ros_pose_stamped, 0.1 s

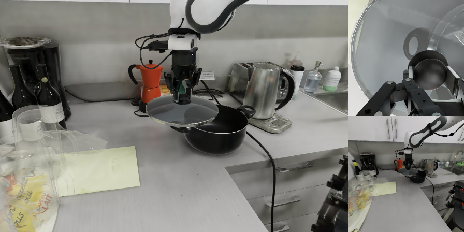R 680 89 215, -2 1 -100, -29 -96 0, 46. Camera 256 654 515, 56 -69 -46, -77 -64 2
pose: {position: {x: 0.6798, y: 0.0886, z: 0.2149}, orientation: {x: -0.989, y: 0.146, z: 0.009, w: 0.002}}
gripper: {position: 0.0463}

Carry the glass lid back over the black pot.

pose: {position: {x: 0.6465, y: 0.0591, z: 0.2284}, orientation: {x: -0.997, y: 0.081, z: -0.001, w: -0.001}}
gripper: {position: 0.0059}
